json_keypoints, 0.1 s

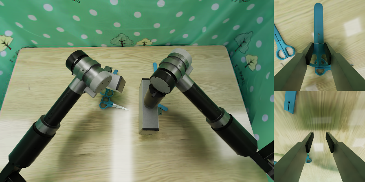R 407 1 45, 0 8 -100, -100 4 0, 27. L 542 128 41, 26 -10 -96, -37 -93 0, 21. Camera 268 41 621, 39 -4 -92, -4 -100 3
{"right": {"points": [406.9, -9.0, 164.4, 430.6, 0.1, 44.8, 384.1, 2.1, 44.8]}, "left": {"points": [511.7, 139.6, 156.8, 534.9, 108.5, 41.4, 549.9, 146.8, 41.4]}}

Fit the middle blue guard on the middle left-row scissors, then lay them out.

{"right": {"points": [407.8, -9.0, 164.2, 430.4, -1.0, 44.3, 384.3, 1.1, 44.7]}, "left": {"points": [538.6, 129.8, 153.9, 568.1, 106.8, 38.4, 572.7, 142.7, 38.1]}}
